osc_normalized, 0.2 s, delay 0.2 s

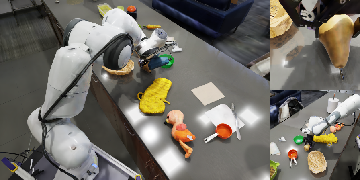R 702 9 35, 21 31 -93, 82 -57 0, 64. Camera -54 -322 781, 55 30 -78, 48 -87 0

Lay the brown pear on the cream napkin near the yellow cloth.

[0.001, -0.004, 0.019, 0.000, 0.000, 0.000, 0.46]
